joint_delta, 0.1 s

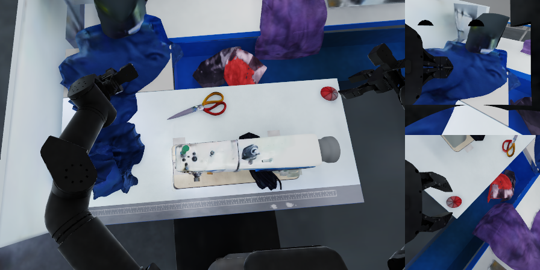R joints -70 -62 70 -65 -27 41 62, 569 -484 103, 24 24 -94, 70 -71 0, 69. L joints 82 140 46 -56 49 20 -11, 712 436 76, 66 17 -73, -66 -33 -68, 0. Camera 240 121 948, 21 -3 -98, -8 -100 1

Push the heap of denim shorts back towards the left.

R500500500500500500500501 L528518507551503477487500
